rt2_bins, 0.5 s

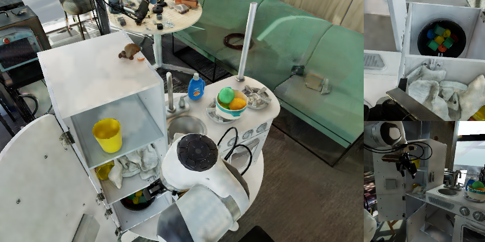R 384 49 114, 37 -3 -93, 7 100 0, 88. Camera 84 221 780, 53 -40 -75, -60 -80 0

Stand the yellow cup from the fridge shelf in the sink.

0 171 150 205 128 76 162 0
